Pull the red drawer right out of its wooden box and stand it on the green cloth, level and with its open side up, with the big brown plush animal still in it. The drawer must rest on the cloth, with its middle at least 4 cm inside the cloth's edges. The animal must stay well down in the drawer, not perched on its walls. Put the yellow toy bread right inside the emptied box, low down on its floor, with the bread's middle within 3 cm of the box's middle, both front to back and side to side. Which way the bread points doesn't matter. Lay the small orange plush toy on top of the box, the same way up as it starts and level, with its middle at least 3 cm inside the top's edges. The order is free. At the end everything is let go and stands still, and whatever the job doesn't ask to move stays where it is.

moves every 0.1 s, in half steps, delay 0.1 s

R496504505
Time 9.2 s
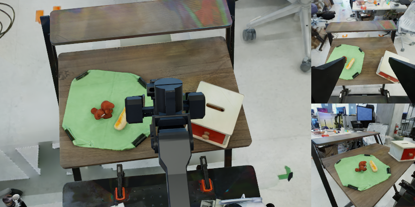C562 R507721372491561579600503509087

R490514520494500502500
R478530538488502504500
R465544557486504505500
R452560570484504505500
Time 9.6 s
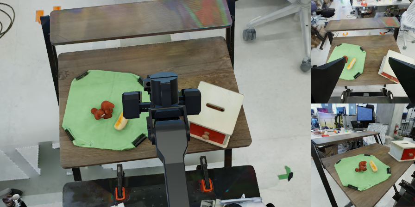C562 R504725377490565575600506508086

R440578578481504504500
R430594578477506502500
R421610575477508502500
R413620568478506501500
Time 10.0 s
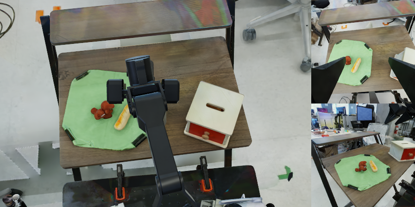C562 R491742392492575565600508504086

R411630557479506498500
R411632544480506497500
R418630530484508495500
R427618518486506495500
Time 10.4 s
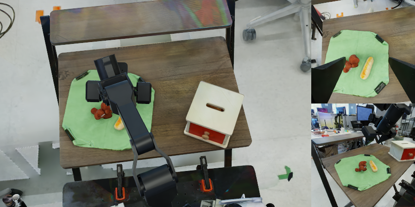C562 R474769401496584554600506498086

R441602508488504494500
R458578503492504496500
R475546503
R491518501
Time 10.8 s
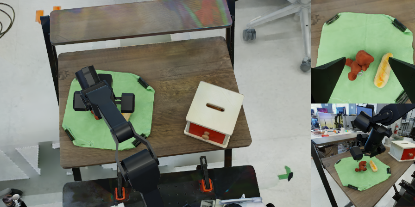C562 R463788402501588548600502495086

hold
hold
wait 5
R499508506500502500495
R500518510500502500495
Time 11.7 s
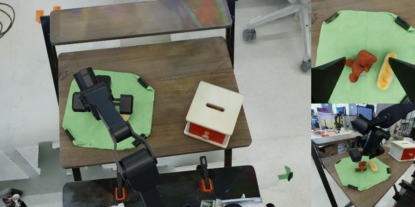C562 R463790402501588548600502494085

R502524513500502500492
R502524513500502500492
R501524512500502500492
R501524512
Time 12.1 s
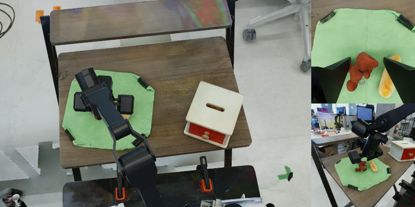C562 R463794405502588548600502493068

R501520509
R500516507
R498510504
R501510504
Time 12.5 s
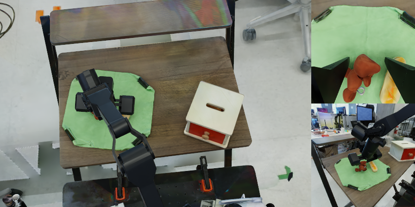C562 R463798406502588548600502492071

R500504503500500500495
R503502500500502500495
R502502499500502500492
R499502498500500500492
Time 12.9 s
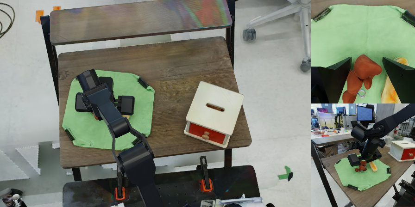C562 R463798406502588548600502492064

R500502500500500500492
R501500502500500500492
R497500500500500500492
R500502500499500498492
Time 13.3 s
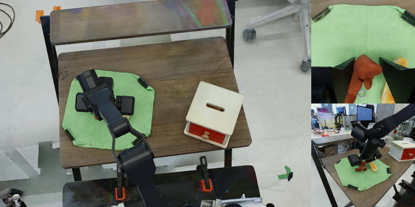C562 R463798406502588548600502492043

R500502500500500500492
R500498500500500500492
R499502498500500500492
R501498502500500500492
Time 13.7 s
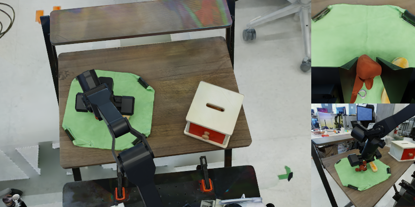C562 R463799406503588548600502492034

R499502498500498500492
R500498500500500500492
R500500500500500500495
R501498502500500500495
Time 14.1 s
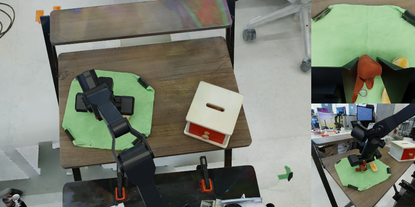C562 R463799406502588548600502492031

R502490499500500500506
R502480499
R500472500
R500470500
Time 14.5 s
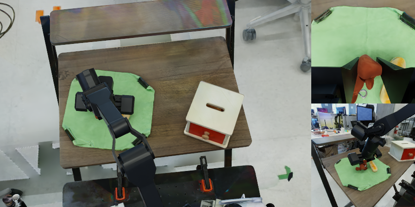C562 R463796406502588548600502492031

R499470498
R499472498
R500474500
R498470501
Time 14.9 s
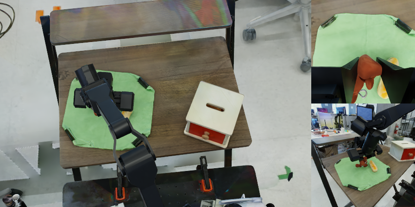C562 R463791406502588548600502492031

R500482500
R501492502
hold
hold
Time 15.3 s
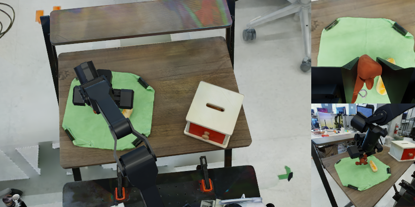C562 R463788406502588548600502492031

R517494503500502500500
R560480508499508498500
R615460513500516500500
R667444510500524500500
R704434496500528500500
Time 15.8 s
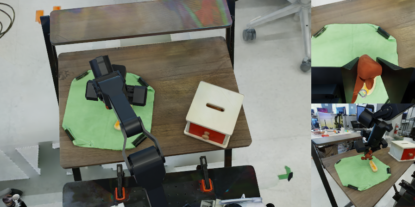C562 R479782408506588548599502484031

R722428473499532498500
R723432447499532498500
R708436426500532500500
R683446415500530500500
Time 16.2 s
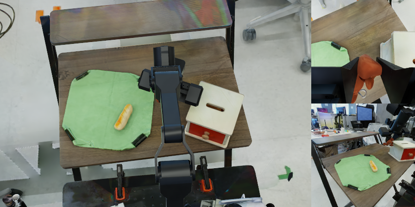C562 R522768402517588545593501463031

R644454416500526500500
R604466429500518500500
R560480454500510500500
R523494481
